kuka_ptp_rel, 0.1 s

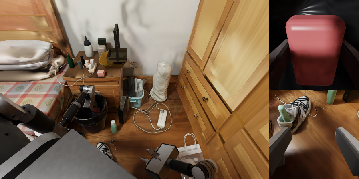R joints 121 -90 -140 -86 48 66 -33, 379 138 376, 7 71 -70, 99 -11 -1, 44. L joints -100 -77 68 -74 -8 80 -100, 509 721 201, 13 6 -99, 81 57 14, 44. Torso joints 145. Base. Head 34 43. Camera 128 43 1086, 61 41 -68, 56 -83 0

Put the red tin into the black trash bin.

R: GRIP(43.8)
L: PTP_REL {A1 0.26, A2 -0.37, A3 0.02, A4 3.09, A5 0.65, A6 -4.45, A7 0.13}
L: GRIP(0.0)
